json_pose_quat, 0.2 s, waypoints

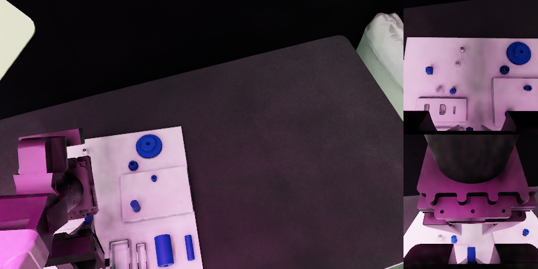R 376 150 77, 96 -15 -25, -15 -99 0, 9. L 411 143 112, 50 -9 -86, -15 -99 1, 30. Camera 158 -2 769, 44 -15 -89, -32 -95 1
{"right": {"position": [0.376, 0.150, 0.077], "rotation": [0.046, 0.787, -0.061, 0.612], "gripper": 0.009}, "left": {"position": [0.411, 0.143, 0.112], "rotation": [0.026, 0.961, -0.072, 0.264], "gripper": 0.030}}

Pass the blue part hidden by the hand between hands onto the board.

{"right": {"rotation": [0.045, 0.787, -0.061, 0.612], "gripper": 0.000}, "left": {"position": [0.409, 0.144, 0.108], "rotation": [0.023, 0.964, -0.072, 0.256]}}
